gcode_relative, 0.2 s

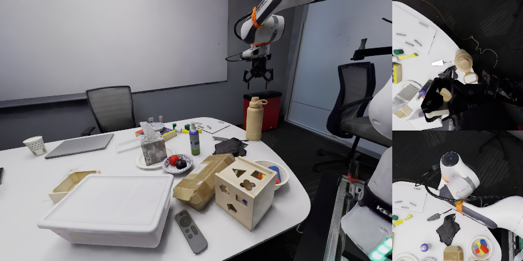R 511 -410 304, -1 1 -100, -92 -38 0, 87. Camera 129 444 478, 66 -63 -41, -71 -70 -8

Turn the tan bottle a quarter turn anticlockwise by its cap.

M2
